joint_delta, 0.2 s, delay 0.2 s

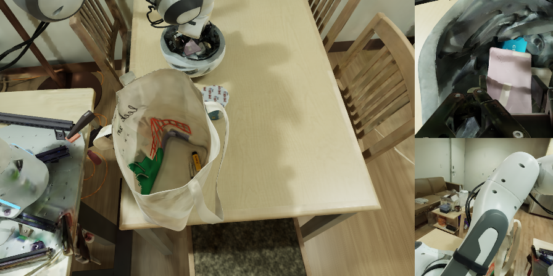R joints 27 46 17 -100 8 145 96, 456 485 90, -17 23 -96, 88 48 -4, 55. Camera 479 -295 852, 2 47 -88, 100 -6 -1

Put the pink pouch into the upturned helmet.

R516510484522490497520460
